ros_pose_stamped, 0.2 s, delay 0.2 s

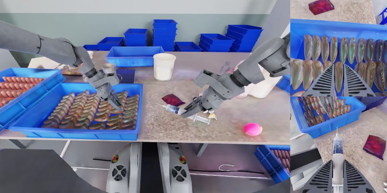R 151 -160 136, 24 43 -87, 87 -50 0, 32. L 279 181 49, 2 -43 -90, -100 -6 1, 27. Base. Camera -235 25 532, 79 1 -62, 1 -100 0
right_pose: {position: {x: 0.1511, y: -0.1595, z: 0.1357}, orientation: {x: -0.836, y: -0.484, z: -0.221, w: 0.131}}
right_gripper: {position: 0.0318}
left_pose: {position: {x: 0.2792, y: 0.1806, z: 0.0494}, orientation: {x: 0.711, y: -0.668, z: 0.157, w: 0.154}}
left_gripper: {position: 0.0265}
base: {forward: 0.0000, left: 0.0000, turn_left: 0.000}

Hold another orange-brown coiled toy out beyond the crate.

right_pose: {position: {x: 0.1510, y: -0.1594, z: 0.1357}, orientation: {x: -0.836, y: -0.485, z: -0.221, w: 0.131}}
right_gripper: {position: 0.0000}
left_pose: {position: {x: 0.2811, y: 0.1803, z: 0.0485}, orientation: {x: 0.710, y: -0.669, z: 0.158, w: 0.150}}
left_gripper: {position: 0.0000}
base: {forward: 0.0000, left: 0.0001, turn_left: 0.000}
